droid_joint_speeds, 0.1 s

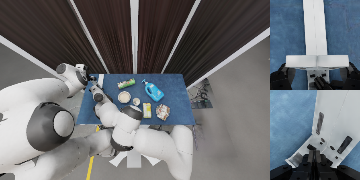R joints 75 59 -19 -89 17 182 -35, 446 433 29, 45 43 -78, 68 -73 0, 1. L joints 25 0 -3 -142 -19 157 -7, 502 443 187, 31 -2 -95, 0 -100 2, 56. Camera 121 -1 898, 38 3 -93, 4 -100 -1

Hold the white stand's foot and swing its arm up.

[0.00, 0.00, 0.00, 0.00, 0.00, 0.00, 0.00, 1.00, 0.01, 0.00, -0.01, 0.00, 0.00, 0.00, 0.00, 0.47]
